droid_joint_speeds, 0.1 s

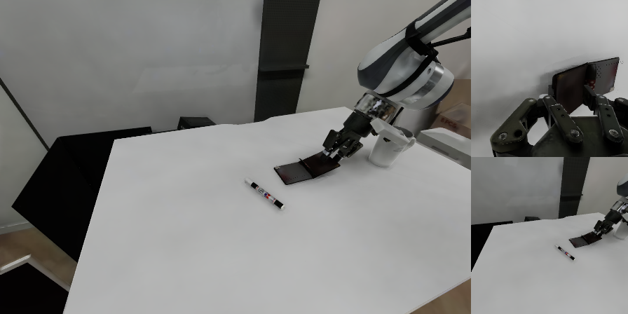R joints -28 45 15 -102 25 140 -30, 626 -83 43, 5 43 -90, 11 90 43, 50. Camera 284 389 427, 73 -30 -61, -37 -93 2

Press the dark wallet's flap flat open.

[-0.03, 0.07, 0.01, 0.05, -0.01, -0.01, -0.04, 0.44]
